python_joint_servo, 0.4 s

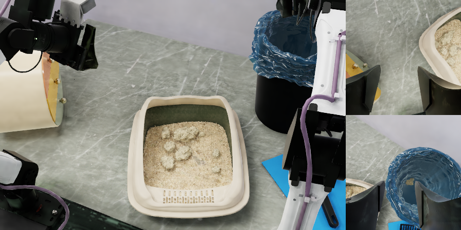R joints 8 105 125 -44 -26 -13, 480 -173 398, 76 54 -37, 59 -81 4, 52. L joints -9 57 67 -47 5 4, 274 248 275, 78 -21 -59, -25 -97 1, 60. Camera -368 -250 903, 63 27 -73, 38 -92 -2
right.servo_j([0.139, 1.831, 2.184, -0.768, -0.446, -0.233])
right.gripper.move(0.052)
left.servo_j([-0.153, 0.997, 1.169, -0.818, 0.082, 0.065])
left.gripper.move(0.060)

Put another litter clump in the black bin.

right.servo_j([0.302, 1.606, 1.876, -0.977, -0.524, -0.573])
right.gripper.move(0.053)
